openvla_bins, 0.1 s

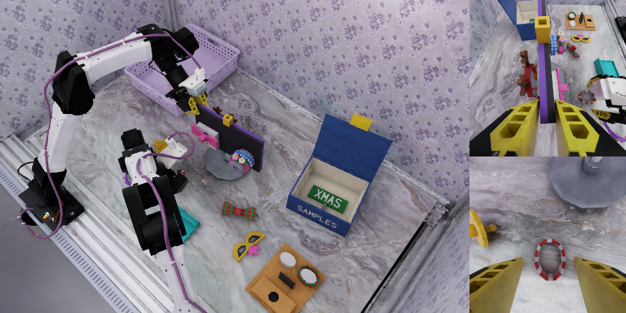R -184 55 1205, 35 15 92, 74 56 -37, 70. L -103 -136 1162, 53 79 32, -65 62 -45, 18. Camera 1057, -1 -57 -82

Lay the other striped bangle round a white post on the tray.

128 128 128 127 128 128 195 128 128 128 128 128 128 49
